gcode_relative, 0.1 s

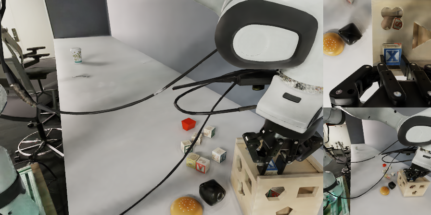R 476 -421 147, 11 15 -98, 81 -59 0, 30. Camera 110 -574 458, 52 73 -45, 81 -59 -4

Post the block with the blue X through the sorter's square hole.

G91 G1 X0.0 Y0.0 Z0.0 A0.0 B0.0 C0.0 S0.4
